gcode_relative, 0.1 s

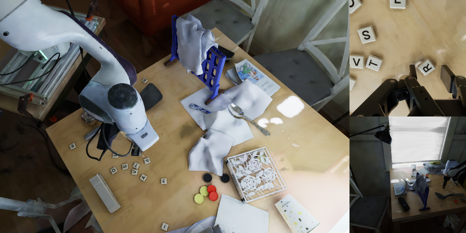R 529 -299 16, -1 0 -100, -25 97 0, 41. Camera 738 -534 820, -14 43 -89, 95 30 0

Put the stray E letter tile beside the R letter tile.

G91 G1 X-19.9 Y-6.0 Z7.9 A-0.6 B2.3 C3.0 S41.3
